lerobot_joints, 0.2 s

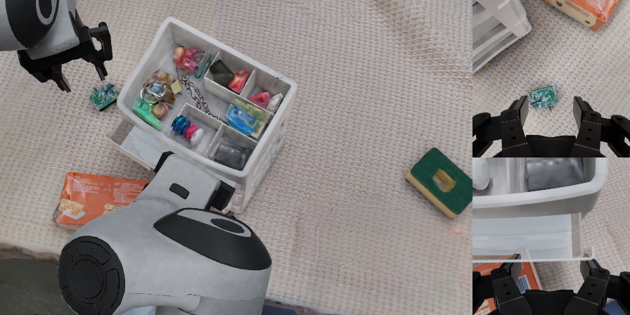R joints 1 -16 60 -157 -28 151 60, 264 65 143, 43 -16 -89, -36 -93 0, 65. L joints -5 3 13 -141 -6 137 116, 443 303 128, -12 -7 -99, -52 85 0, 50. Camera 108 -8 854, 32 6 -95, 17 -98 0
{"right_j1.pos": 0.6, "right_j2.pos": -15.5, "right_j3.pos": 60.5, "right_j4.pos": -157.1, "right_j5.pos": -27.7, "right_j6.pos": 150.7, "right_j7.pos": 60.4, "right_grip.pos": 76, "left_j1.pos": -4.6, "left_j2.pos": 3.4, "left_j3.pos": 12.5, "left_j4.pos": -141.0, "left_j5.pos": -5.6, "left_j6.pos": 136.6, "left_j7.pos": 115.6, "left_grip.pos": 58}

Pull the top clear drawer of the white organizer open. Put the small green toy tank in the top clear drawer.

{"right_j1.pos": 0.6, "right_j2.pos": -15.5, "right_j3.pos": 60.5, "right_j4.pos": -157.1, "right_j5.pos": -27.7, "right_j6.pos": 150.7, "right_j7.pos": 60.4, "right_grip.pos": 59, "left_j1.pos": -4.6, "left_j2.pos": 5.2, "left_j3.pos": 12.4, "left_j4.pos": -140.7, "left_j5.pos": -7.4, "left_j6.pos": 138.9, "left_j7.pos": 112.8, "left_grip.pos": 100}
